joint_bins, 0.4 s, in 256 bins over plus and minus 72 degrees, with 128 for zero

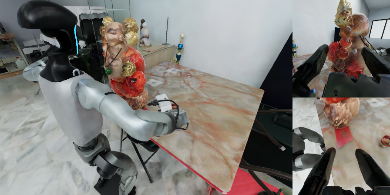R joints 15 -83 11 9 56 -16 62, 216 -245 426, 37 73 -57, 88 -47 -2, 44. L joints 14 77 30 -4 -93 5 -60, 265 214 655, 53 -80 28, -83 -55 2, 72. Camera -192 -468 854, 67 46 -58, 57 -82 0

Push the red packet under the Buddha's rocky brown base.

128 128 128 128 128 128 128 147 129 126 130 128 130 129 128 237
